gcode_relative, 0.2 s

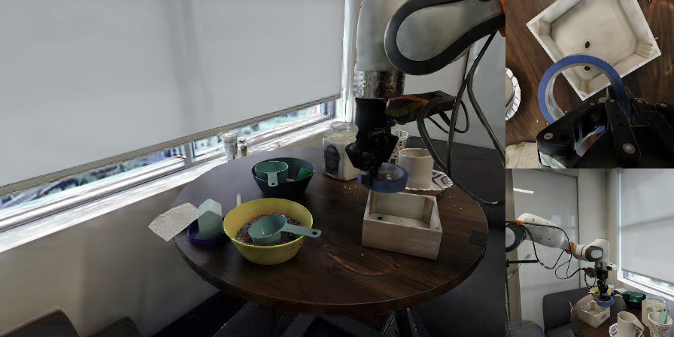R 561 65 114, 1 1 -100, 19 98 1, 13. Camera 291 621 393, 69 -61 -38, -68 -73 -7

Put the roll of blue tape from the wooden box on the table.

G91 G1 X25.7 Y-13.9 Z-1.8 A1.0 B-0.1 C2.7 S0.0
